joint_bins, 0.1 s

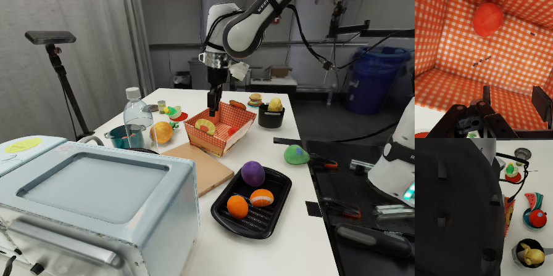R joints -40 16 26 -123 -10 143 -5, 572 -141 131, 9 -2 -100, 3 100 -1, 53. Camera 412 573 434, 22 -84 -50, -97 -24 -3

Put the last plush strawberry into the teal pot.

128 127 125 125 127 127 127 152
